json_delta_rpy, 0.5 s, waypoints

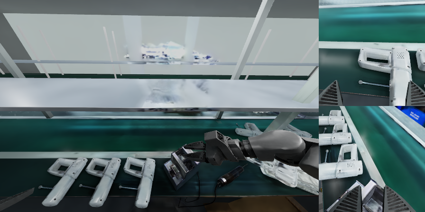R 329 -122 217, 37 65 -66, 91 -38 14, 39. L 178 619 170, 69 15 -70, 12 -99 -10, 118. Base. Camera 44 25 665, 86 -1 -51, -1 -100 1

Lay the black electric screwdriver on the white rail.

{"right": {"position": {"x": -20.9, "y": -136.3, "z": -32.4}, "rotation": {"roll": -12.8, "pitch": 0.1, "yaw": 13.7}, "grip": 0.34}, "left": {"grip": 1.00}}
